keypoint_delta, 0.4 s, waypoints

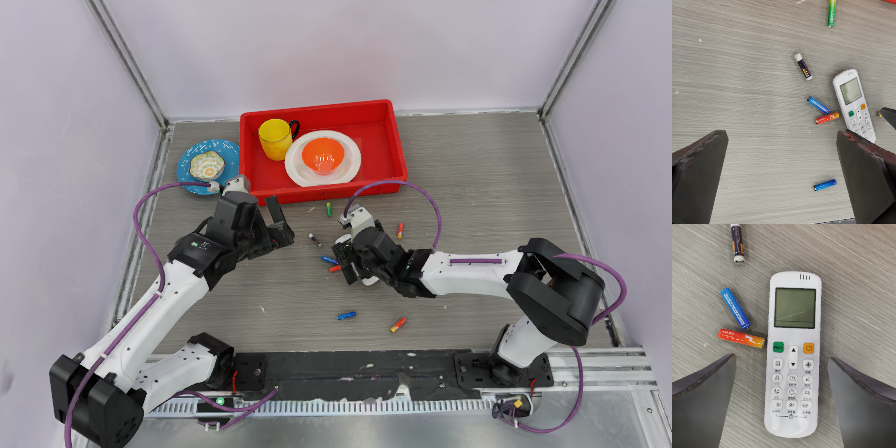R 17 889 428, -44 62 65, 83 0 56, 72. L -169 786 424, 16 71 68, 92 -35 15, 87. Camera 947, -3 86 50, 100 4 0

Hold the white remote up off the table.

R506501500508505502503505494
